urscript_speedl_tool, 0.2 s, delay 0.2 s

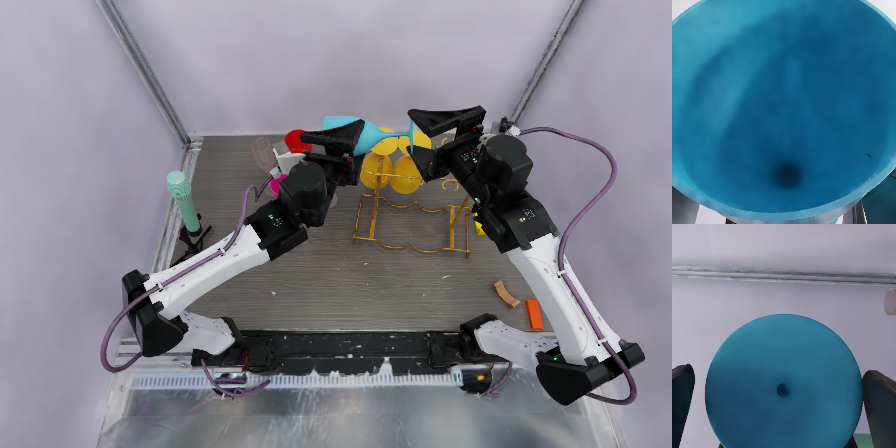R 138 508 482, -39 6 92, 11 99 -2, 87. L 26 526 483, 29 0 96, -8 -100 2, 74. Camera 973, -3 87 49, 100 3 0

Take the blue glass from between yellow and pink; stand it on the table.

speedl(in_tool([0.035, 0.007, -0.032, 0.01, -0.06, -0.07]), a=5) # right
rq_move(0) # right
speedl(in_tool([0.049, -0.008, -0.034, 0.06, 0.00, 0.20]), a=5) # left
rq_move(77) # left
